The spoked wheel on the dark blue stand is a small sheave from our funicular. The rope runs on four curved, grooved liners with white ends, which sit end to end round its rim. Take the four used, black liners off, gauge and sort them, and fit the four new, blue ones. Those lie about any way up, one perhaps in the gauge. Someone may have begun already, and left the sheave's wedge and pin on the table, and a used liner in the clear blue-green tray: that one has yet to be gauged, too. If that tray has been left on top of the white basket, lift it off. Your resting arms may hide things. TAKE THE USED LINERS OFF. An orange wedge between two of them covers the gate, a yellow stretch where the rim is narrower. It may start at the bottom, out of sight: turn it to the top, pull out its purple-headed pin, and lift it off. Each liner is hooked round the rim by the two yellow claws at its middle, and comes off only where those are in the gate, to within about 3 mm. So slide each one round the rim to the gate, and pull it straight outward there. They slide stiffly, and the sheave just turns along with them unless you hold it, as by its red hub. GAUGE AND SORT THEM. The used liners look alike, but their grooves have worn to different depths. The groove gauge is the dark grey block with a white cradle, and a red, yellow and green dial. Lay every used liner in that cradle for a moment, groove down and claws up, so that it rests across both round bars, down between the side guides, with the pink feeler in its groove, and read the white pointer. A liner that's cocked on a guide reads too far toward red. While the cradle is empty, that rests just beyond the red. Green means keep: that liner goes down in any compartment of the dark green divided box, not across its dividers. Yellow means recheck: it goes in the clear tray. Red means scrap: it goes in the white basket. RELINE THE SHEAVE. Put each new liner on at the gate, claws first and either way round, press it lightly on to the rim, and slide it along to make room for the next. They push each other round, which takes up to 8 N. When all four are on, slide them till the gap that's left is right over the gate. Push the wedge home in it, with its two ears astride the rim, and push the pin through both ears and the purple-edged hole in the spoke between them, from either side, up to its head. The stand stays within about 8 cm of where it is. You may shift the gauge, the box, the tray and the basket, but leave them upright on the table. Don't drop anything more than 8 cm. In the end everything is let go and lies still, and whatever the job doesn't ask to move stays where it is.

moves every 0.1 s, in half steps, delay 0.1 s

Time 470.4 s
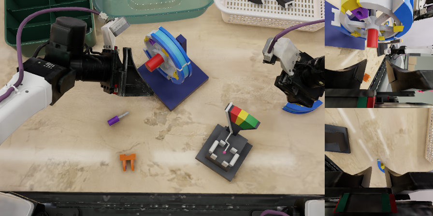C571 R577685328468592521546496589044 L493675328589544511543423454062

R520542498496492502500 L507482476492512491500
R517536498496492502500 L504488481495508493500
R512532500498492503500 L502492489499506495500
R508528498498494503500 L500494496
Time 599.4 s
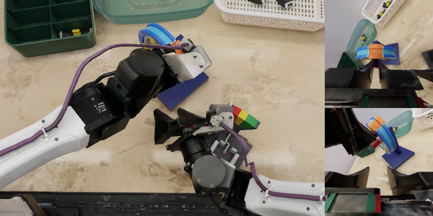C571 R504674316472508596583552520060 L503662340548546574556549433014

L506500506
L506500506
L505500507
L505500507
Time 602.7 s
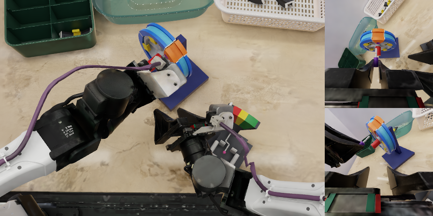C571 R504674316472508596583552520060 L493660332549543575557549434014

L490524494497498505490
L490522494497498505490
L490522494
L490522494
L490520494
L490520494
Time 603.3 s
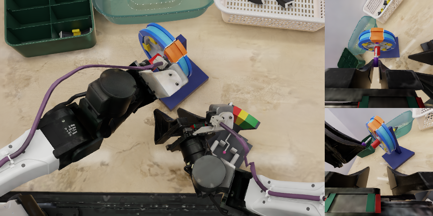C571 R504674316472508596583552520060 L493661332549544575557549434014

L490516494
L492508498
L494500499
L497498498
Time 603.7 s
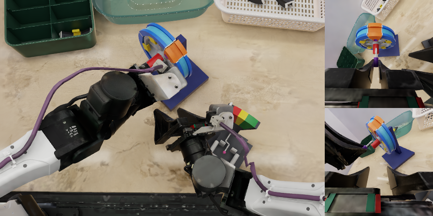C571 R504674316472508596583552520060 L492664332548546575556550434014

hold
hold
hold
hold
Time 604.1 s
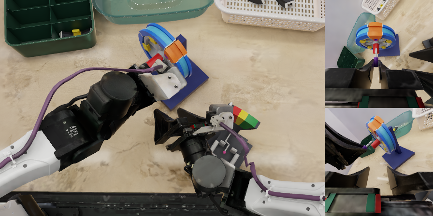C571 R504674316472508596583552520060 L492664332547546575556550434014

hold
hold
hold
hold
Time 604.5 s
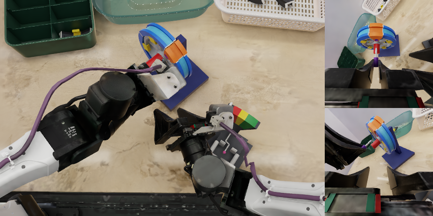C571 R504674316472508596583552520060 L492663332547546575556550434014

L503502499
L504502498
L509498501
L512496503
L515492506
L520488509
L522486510
L523482509
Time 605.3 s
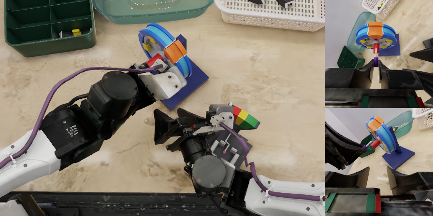C571 R504674316472508596583552520060 L491664332546547575556550434014

L519482507
L517484503
L517486503
L517486503
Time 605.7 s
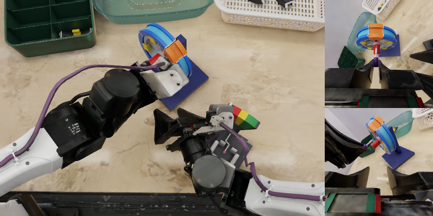C571 R504674316472508596583552520060 L492663333546547575556550434014

L517486503
L514486504
L508492502
hold
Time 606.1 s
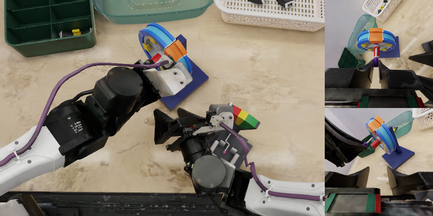C571 R504674316472508596583552520060 L494662333547546575556550434014

hold
hold
hold
hold
